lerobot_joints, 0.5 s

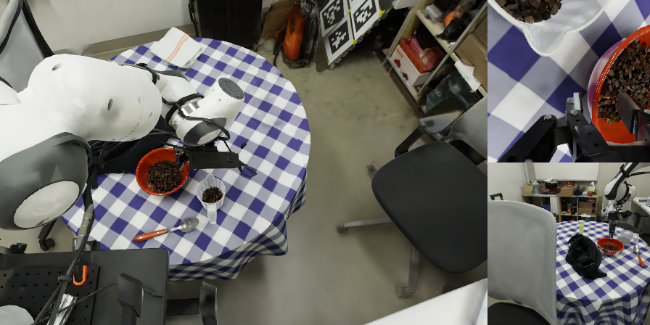R joints -50 57 7 -90 8 124 -62, 450 -355 64, -11 43 -90, -18 88 44, 40. Camera 11 -503 921, 46 -2 -89, -5 -100 0
{"j1.pos": -50.0, "j2.pos": 57.2, "j3.pos": 7.5, "j4.pos": -89.9, "j5.pos": 8.4, "j6.pos": 123.9, "j7.pos": -61.8, "grip.pos": 46}

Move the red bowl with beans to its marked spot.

{"j1.pos": -49.7, "j2.pos": 58.9, "j3.pos": 7.8, "j4.pos": -90.8, "j5.pos": 8.9, "j6.pos": 127.8, "j7.pos": -62.0, "grip.pos": 46}
